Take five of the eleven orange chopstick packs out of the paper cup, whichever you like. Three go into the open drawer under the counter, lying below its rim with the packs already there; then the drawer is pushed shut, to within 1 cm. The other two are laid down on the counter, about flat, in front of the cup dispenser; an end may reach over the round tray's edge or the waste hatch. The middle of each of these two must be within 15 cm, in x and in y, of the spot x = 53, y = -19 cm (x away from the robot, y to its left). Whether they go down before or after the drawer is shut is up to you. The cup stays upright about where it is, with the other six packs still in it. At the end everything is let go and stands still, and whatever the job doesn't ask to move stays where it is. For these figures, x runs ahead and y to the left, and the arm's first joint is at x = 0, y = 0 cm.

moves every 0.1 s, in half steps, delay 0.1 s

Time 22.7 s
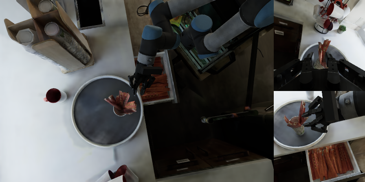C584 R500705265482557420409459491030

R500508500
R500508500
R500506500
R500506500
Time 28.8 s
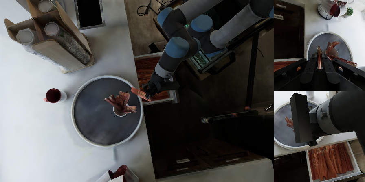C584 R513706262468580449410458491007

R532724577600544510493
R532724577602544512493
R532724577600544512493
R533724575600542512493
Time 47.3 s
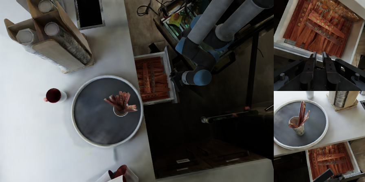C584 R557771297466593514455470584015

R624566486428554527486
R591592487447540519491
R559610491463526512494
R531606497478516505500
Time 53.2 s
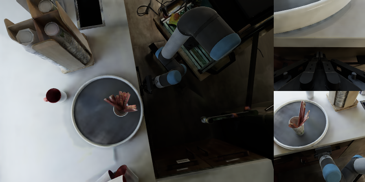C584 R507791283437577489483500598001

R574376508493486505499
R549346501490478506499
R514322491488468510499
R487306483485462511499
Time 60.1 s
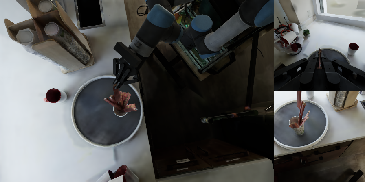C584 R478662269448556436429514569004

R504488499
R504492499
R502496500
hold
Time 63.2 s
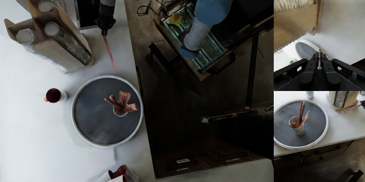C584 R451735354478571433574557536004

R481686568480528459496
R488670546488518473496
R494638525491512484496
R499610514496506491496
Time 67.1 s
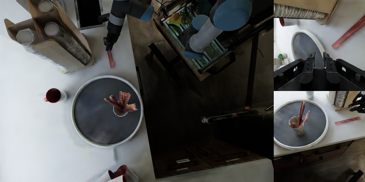C584 R460732328466574442541568561021

R553406297540448578505
R553406295541448576500
R553406297541450576500
R552406299541450576500
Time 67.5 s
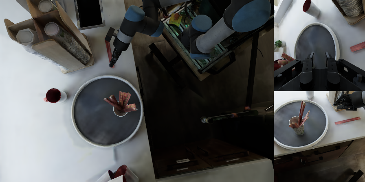C584 R465721303455571445504563578027

R547412314538454572500
R544420329533458565500
R535436360527466553500
R527448385521472544500
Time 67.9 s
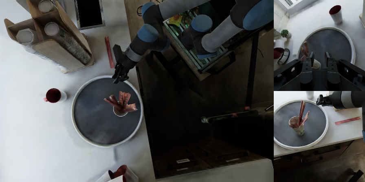C584 R471710281445564446471546584028

R517466422516482530500
R510480453510488519500
R504492474506494510500
R501498488
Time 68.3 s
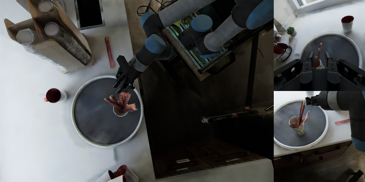C584 R474705270441560446458535584028

R497502493
R497504497
R496504499
R498504500
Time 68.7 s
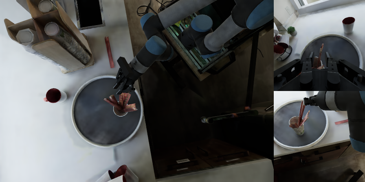C584 R474704269441559446457533584028

hold
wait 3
R490516492499500496500
R478532481499498494500
R468546470500498492500
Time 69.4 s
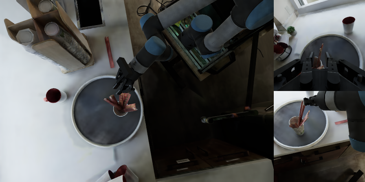C584 R474705268441560446457533584028

R461556463500496490500
R461554461500496492500
R463552463499498494500
R468544466
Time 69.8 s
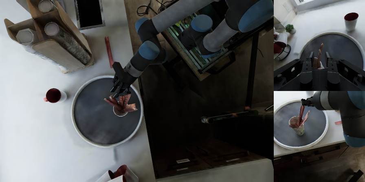C584 R469711265444562445457535583028

R472538469
R480526477
R487516485
R494510490500500500472
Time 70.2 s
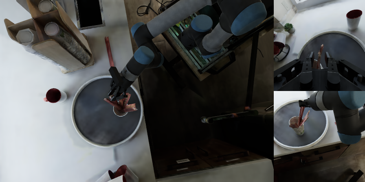C584 R466716261445562445457536583028

R497504495500500500472
R500502498500500500472
hold
R502498500500500500483
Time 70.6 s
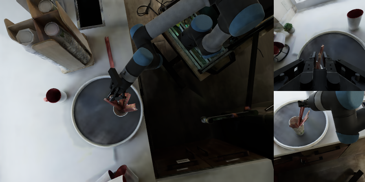C584 R465717260445562445457536583010

hold
hold
hold
hold
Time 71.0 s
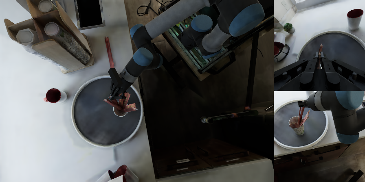C584 R465717260445562445457536583004

hold
hold
hold
R499486506
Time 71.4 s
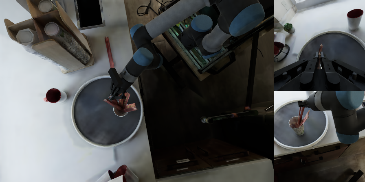C584 R465717260445562445457536583004

R497472512
R494458517
R493444521
R491430525
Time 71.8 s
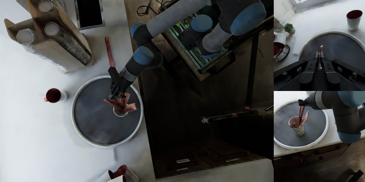C584 R465715261445563445457536583004

R490420528
R489412532
R488408534
R488404536
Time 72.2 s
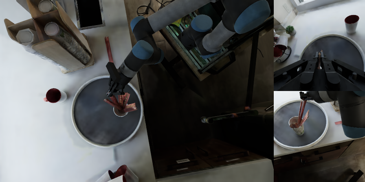C584 R464706264445563445457536583004

R488402536
R487394540
R487386542
R488376545
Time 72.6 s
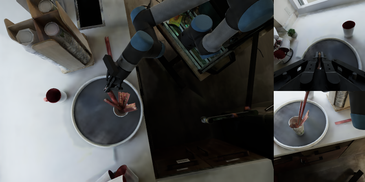C584 R463694269445563445457536583004

R488370546
R492362547
R496358546
R499374541
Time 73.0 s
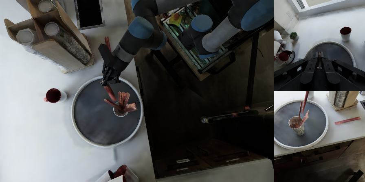C584 R462679274445563445457536583004

R503392533
R501426523
R501452515
R500474508
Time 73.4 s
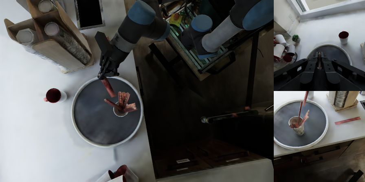C584 R462666278445563445457536583004

R499486504
R498492502
R498494502
R498496502
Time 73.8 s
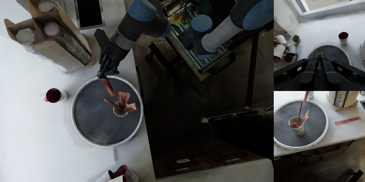C584 R462664279445563445457536583004

hold
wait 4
R500512529497502495496
R500520557496506491496
R499536606492512482496
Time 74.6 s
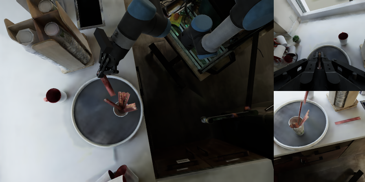C584 R462664280445562445457536583004

R500548648487518475496
R501572674483524466496
R502592687478530458496
R502618685474538449496
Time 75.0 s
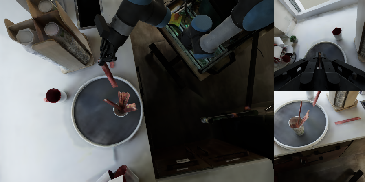C584 R462669295447565445467543584004

R502638677470542442496
R504656667467548437496
R505670657466550433496
R505680646464552431496
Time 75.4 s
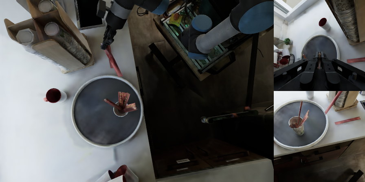C584 R461684317453570446492558581004

R506686639462554428496
R506690632461556426496
R504694630461556424496
R505696628461556424496
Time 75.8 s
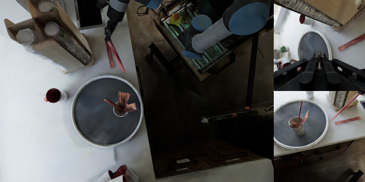C584 R462706334462574444527566570004

R505698626459556424496
R506700624459556424496
R506700622459556424496
R506700614462552428496
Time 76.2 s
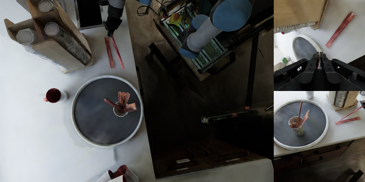C584 R461729350472575440562562548004

R506700606466548433496
R506686577474536449496
R505674552483524466496
R506642528490514479496
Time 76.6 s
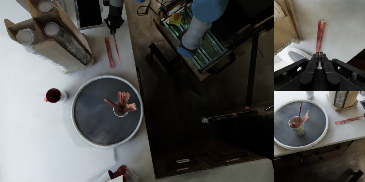C584 R461752362480572434584547526004

R505614513494508489496
R505578505497504493496
R504550501
R504528499498502498515
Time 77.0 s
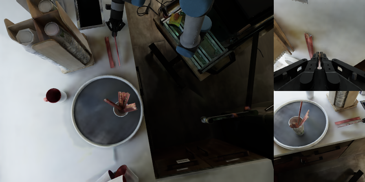C584 R462766365481572433588543521004

R504516499498500498515
R502510498498500498515
R502506498498500498515
R502504498500500498508
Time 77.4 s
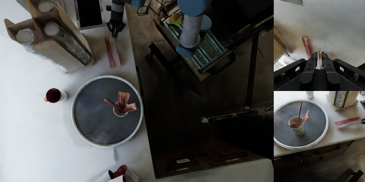C584 R462768365481572433588542520015

hold
hold
hold
hold
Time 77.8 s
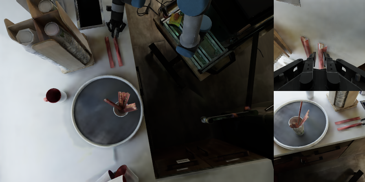C584 R462769365482572433589542520019

hold
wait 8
R502472511
R504446519
R510408531500500502507
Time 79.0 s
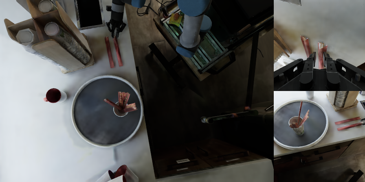C584 R462768365482572433589542521019

R516378538500500502507
R528364539500500500535
R539358535500500500535
R543374528500500500540
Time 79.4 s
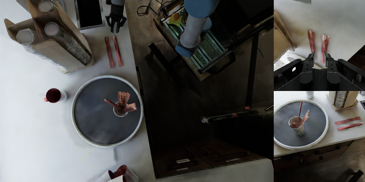C584 R464755369482572433588542520025

R545390520500500500540
R538416514500500500540
R531436509500500500534
R521458507500500500524
